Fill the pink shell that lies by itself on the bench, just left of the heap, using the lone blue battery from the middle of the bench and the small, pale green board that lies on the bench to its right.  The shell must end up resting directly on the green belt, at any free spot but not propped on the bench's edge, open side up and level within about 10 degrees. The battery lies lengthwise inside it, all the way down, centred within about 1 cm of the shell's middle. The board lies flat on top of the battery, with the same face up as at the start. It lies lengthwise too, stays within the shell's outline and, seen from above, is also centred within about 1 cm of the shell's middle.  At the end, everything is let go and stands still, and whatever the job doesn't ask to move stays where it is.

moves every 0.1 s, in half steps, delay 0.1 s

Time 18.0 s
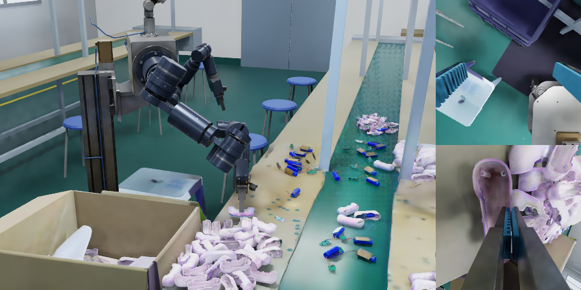C521 R519710634497571430497430429002e514639622 L501683876526596508523501403092e441663881 E500539

R502476509
R502474511
R502474511
R502478509
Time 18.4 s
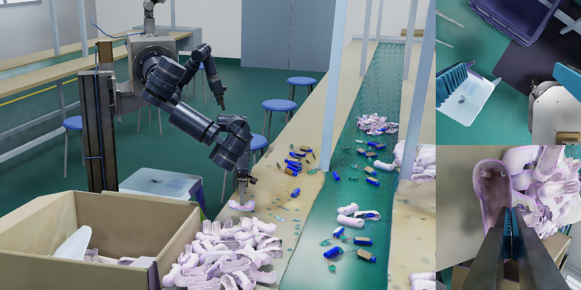C521 R519704636497571430497430429002e516637623 L501683876526596508523501403092e441663881 E500539

R502480509
R502478509
R502480509e512484509
R501492504e509486504
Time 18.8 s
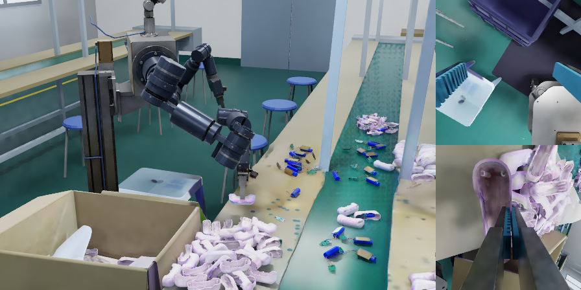C521 R519699638497571430497430429002e517636625 L501683876526596508523501403092e441663881 E500539

hold
hold
hold
R505506505503506497499e499502498
R518518519513522487499e496504493
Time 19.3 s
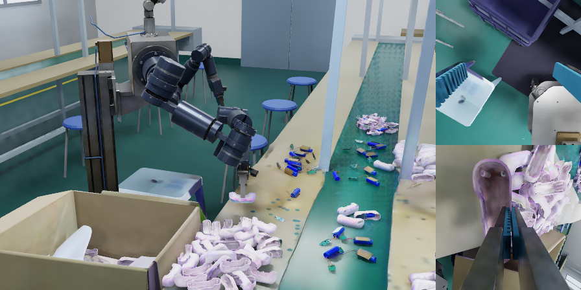C521 R520698638497571430496430429002e518634625 L501683876526596508523501403092e441663881 E500539

R539530536524542477499e491504486
R565538546534560467499e488508481
R592538546540574460499e484510474
R616532538543586459499e480512471
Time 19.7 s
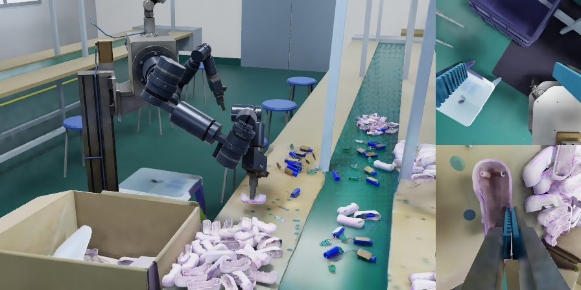C521 R531704647491586449456451425002e516635622 L501683876526596508523501403092e441663881 E500539

R633522519543592459499e478514470
R638514489538592460499e476514470
R632510461533590463499e476514470
R620506442530584468499e475514474
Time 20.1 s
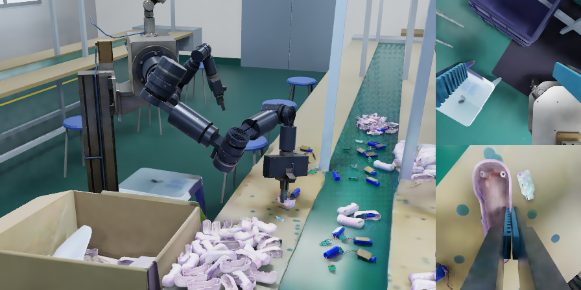C521 R560708649497599484406492466002e512638616 L501683876526596508523501403092e441663881 E500539

R595506436524568475499e480512479
R568506440518554484499e485508484
R536504461510532492499e492504492
R514502485503510497499e495502497
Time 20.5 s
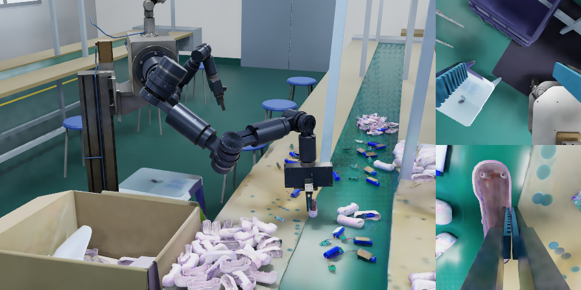C521 R579709636509600499401509513002e508640612 L501683876526596508523501403092e441663881 E500539

R501502496
hold
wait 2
R505512497
R507522496
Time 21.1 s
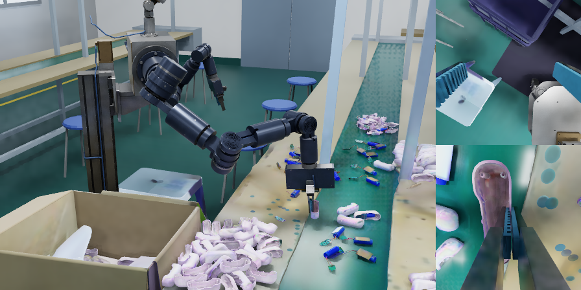C521 R580710635510600499402510516002e508640612 L501683876526596508523501403092e441663881 E500539

R505516497
R504518499
R505524497
R505526497
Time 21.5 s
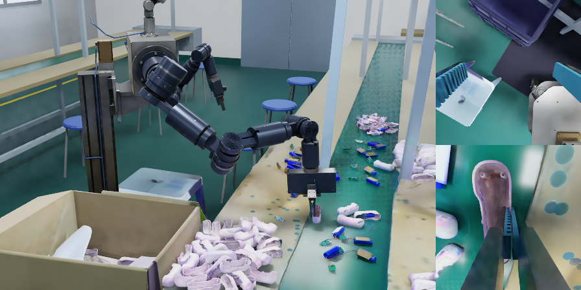C521 R581714634510599499402510516002e508641612 L501683876526596508523501403092e441663881 E500539

R505518497
R502514500
R500514500
R500508500498500500514
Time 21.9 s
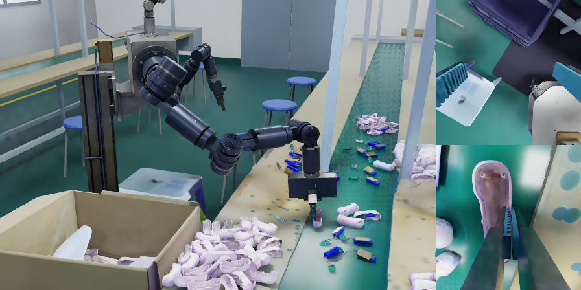C521 R582717634510599499402510516002e508642614 L501683876526596508523501403092e441663881 E500539

R500502500498500500513
hold
hold
hold
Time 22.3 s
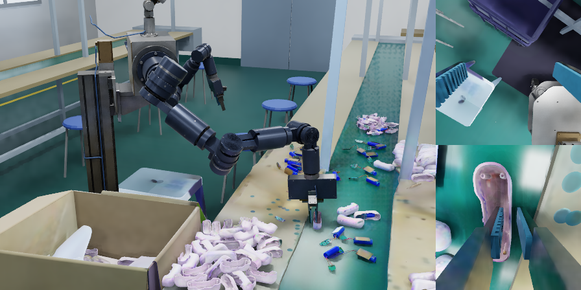C521 R582718633510599499402510516014e508642614 L501683876526596508523501403092e441663881 E500539

hold
R500488500500500500505
R500476500500500500505
R501474502500500500515
R500472500500500500514
R500472500
